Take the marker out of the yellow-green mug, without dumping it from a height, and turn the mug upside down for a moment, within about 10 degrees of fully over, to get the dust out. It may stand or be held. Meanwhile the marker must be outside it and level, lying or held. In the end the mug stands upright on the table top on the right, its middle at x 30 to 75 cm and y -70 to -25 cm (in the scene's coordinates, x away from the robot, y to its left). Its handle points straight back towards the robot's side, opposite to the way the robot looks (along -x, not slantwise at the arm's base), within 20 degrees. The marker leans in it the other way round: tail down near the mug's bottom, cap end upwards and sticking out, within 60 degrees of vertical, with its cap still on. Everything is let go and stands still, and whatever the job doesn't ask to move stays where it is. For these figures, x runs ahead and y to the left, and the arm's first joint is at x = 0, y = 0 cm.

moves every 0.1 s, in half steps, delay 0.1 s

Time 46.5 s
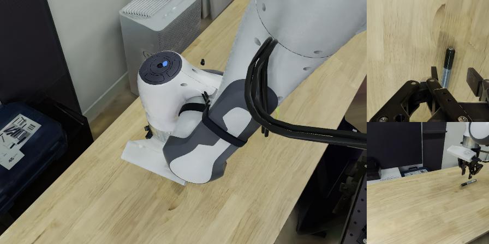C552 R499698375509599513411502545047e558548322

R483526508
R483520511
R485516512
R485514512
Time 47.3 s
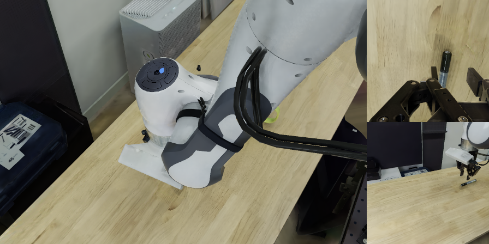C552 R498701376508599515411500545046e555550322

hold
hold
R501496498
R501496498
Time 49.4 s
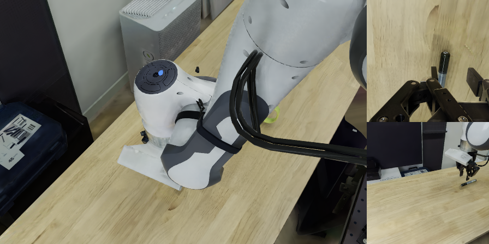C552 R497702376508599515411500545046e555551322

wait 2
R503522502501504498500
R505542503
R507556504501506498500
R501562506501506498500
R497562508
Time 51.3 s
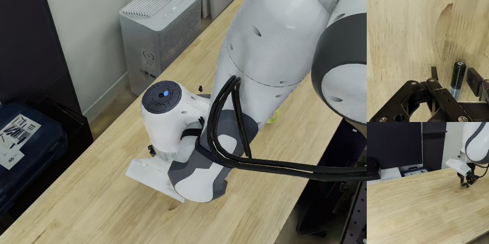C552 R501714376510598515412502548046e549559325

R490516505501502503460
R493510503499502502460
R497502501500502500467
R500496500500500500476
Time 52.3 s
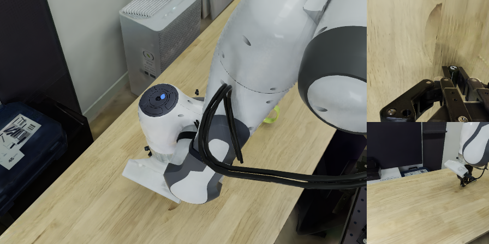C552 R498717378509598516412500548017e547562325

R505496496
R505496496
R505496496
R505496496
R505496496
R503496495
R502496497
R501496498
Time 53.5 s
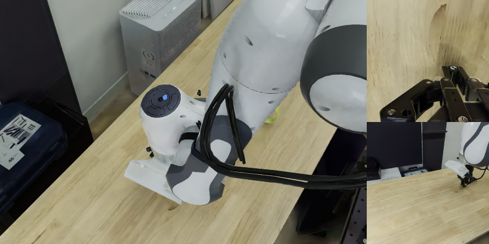C552 R499716377509598516413500548017e548561325

hold
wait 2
R500460504491502506490
R500420507483504511490
R506376513471506519490
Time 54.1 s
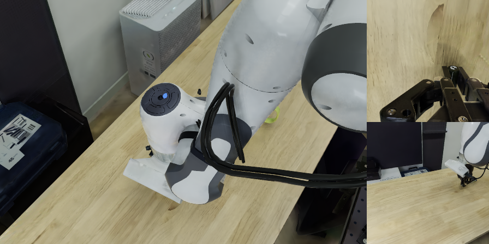C552 R498715377508599515413499550017e550559326

R519344519463506524490
R534330529457508529490
R543328533454506530490
R556340539454506530490
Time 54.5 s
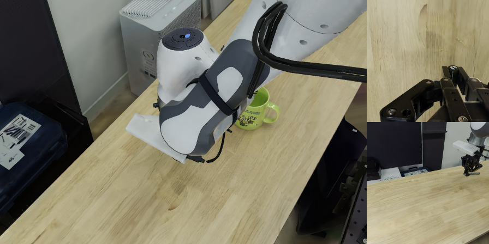C552 R499695381495600498417497555017e565548331

R562352545456506531490
R572376554457506534490
R578394567457506534490
R573420571460506532490
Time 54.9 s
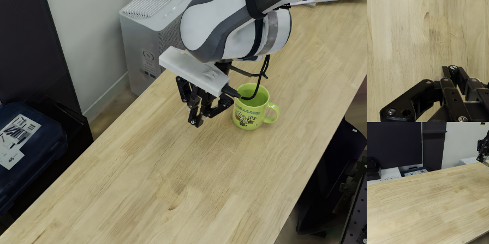C552 R509674389479595477421497561017e582539333

R564442575464506529490
R556456572466504526490
R530476553476502518490
R531488558476502518490
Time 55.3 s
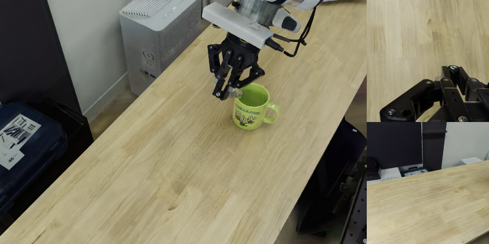C552 R521664397466586462424498565017e591538336

R534498562475502520490
R540500567474504521490
R540502567478504519490
R538508563479504517490
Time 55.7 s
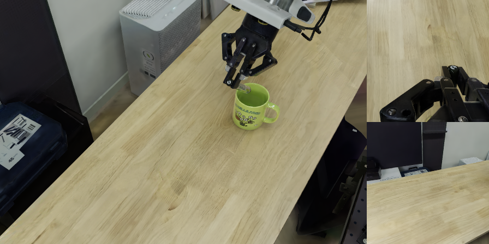C552 R528661404457578454426499567017e594541343

R529512555483502515490
R522516547485500512490
R518516542486500510490
R515514539489500510490
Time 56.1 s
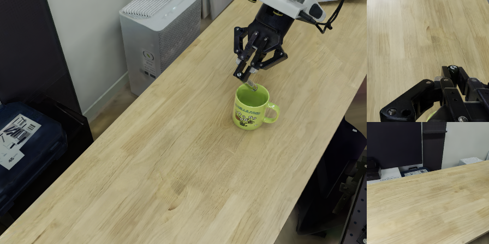C552 R532662408453573450427500569017e596545348

R515512536490500508490
R518512535490502508490
R519512534490502508490
R519512534490502508490
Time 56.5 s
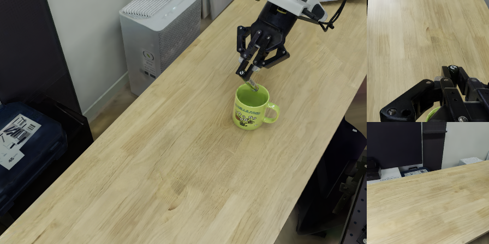C552 R533663411451570448428500569017e597548351

R516510530493500507490
R511510526494500506490
R509508523497498505490
R507506519
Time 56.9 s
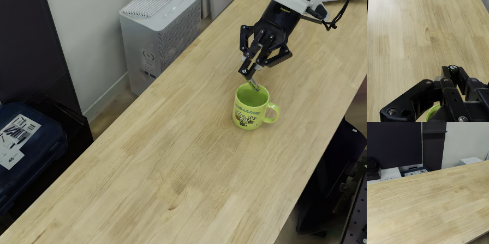C552 R535664412449567447428501570017e598550353

R507506519
R508506517
R508506517
R507508512
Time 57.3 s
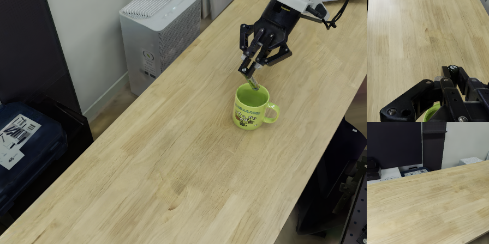C552 R535664413448567446428500569017e598551354

R505506508
hold
hold
R499496497
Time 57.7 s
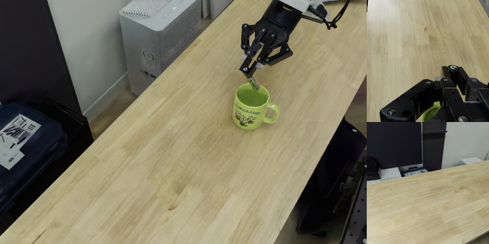C552 R536665415448565445428500569017e599553356

R500496496
R500498496
R500498496
R500498496
R502524497
R504548498
R509578501
R511598505
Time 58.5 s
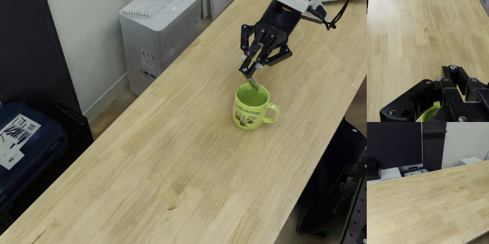C552 R535666415448565445428500569017e599554357

R512602510
R512592515
R509578520
R505564522
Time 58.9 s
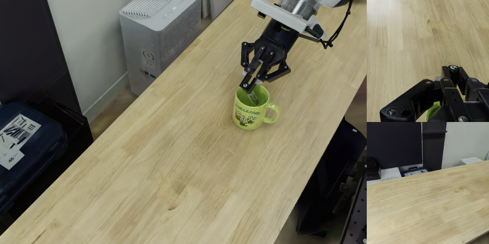C552 R537678414448564444428501569017e598559361

R505554522
R504546519
R504542517505500496490
R504540517505500496490
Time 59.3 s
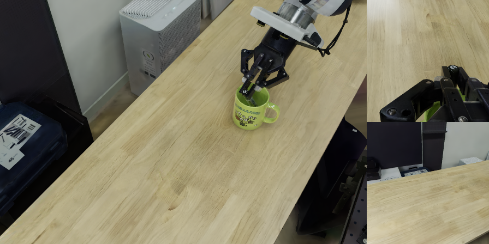C552 R537684415447564444428501569017e598563363

R504538517505500496490
R505540515505500496490
R505538515
R506532513
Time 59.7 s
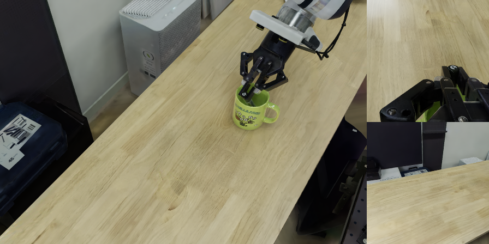C552 R537686415447564444428501569017e598565364

R506526513
R504522512
R504520512505500496490
R504520512505500496529
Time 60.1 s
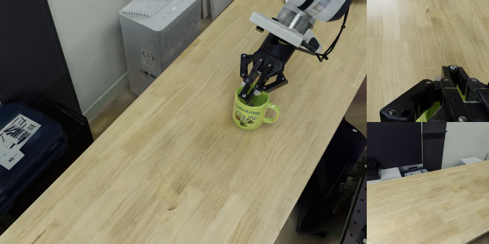C552 R538688416447564444428501569017e598566365

R503518509502500497529
R503514507502500497528
R502508504501500498519
R501502503500500500510
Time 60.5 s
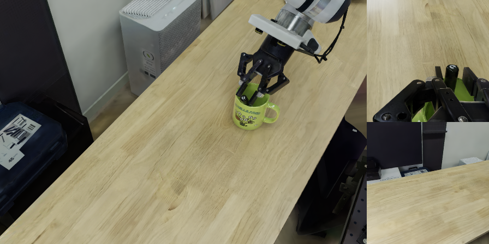C552 R538690417448566445428501569045e597567365

hold
hold
hold
R500498496
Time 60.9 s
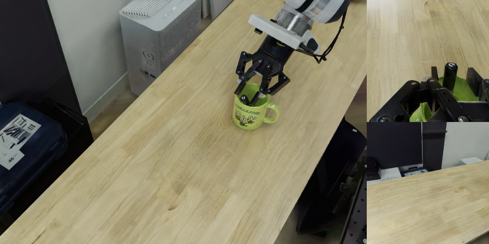C552 R538690417448566445428501569046e597567365

R500498496
R500498496
R500498496
R500498496
R500498496
R500498496
R500498496
R500498496
R500498496
R501498498
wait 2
R512460510
R525424524
R535388537
R542364546
R531394537
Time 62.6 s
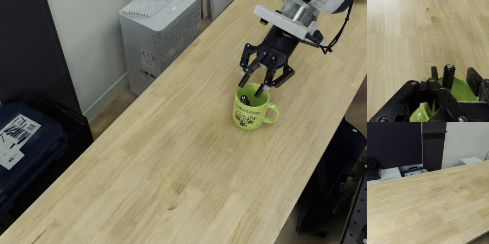C552 R542680420447565445427499569046e599565364

R517432521
R506472506499502494500
R500494500499502494500
R498500499499502494500
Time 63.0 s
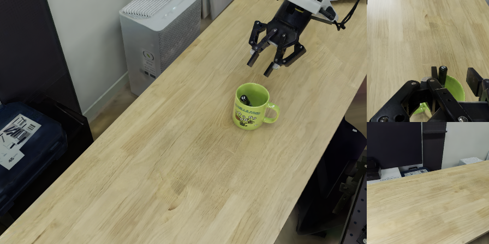C552 R544672423447565445427498569046e601561362

R498500499499502494500
hold
hold
hold
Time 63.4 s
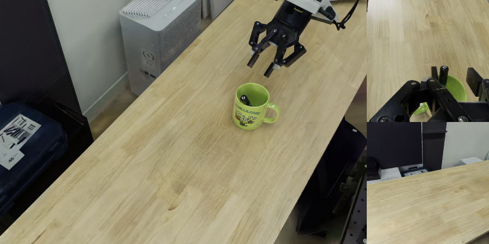C552 R544672423448565445428500569046e600561362

hold
R501498503
R502498504
R502498504
R502498504
R502498504
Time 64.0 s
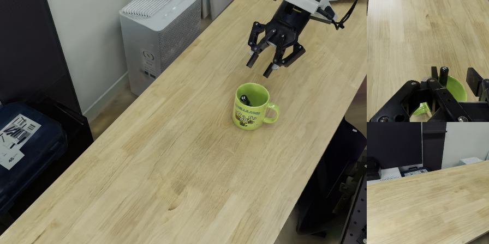C552 R544672423448566445428501569046e600561362

hold
hold
hold
hold
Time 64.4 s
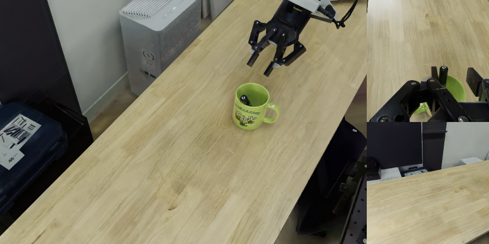C552 R544671423448566445428501569046e600560362

hold
hold
hold
hold
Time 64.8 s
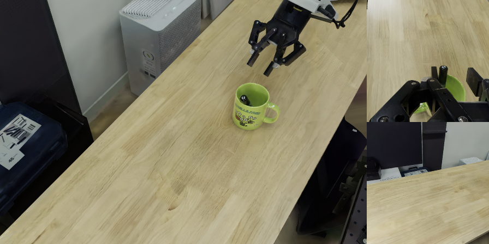C552 R544671423448566446428501569046e600560362

done
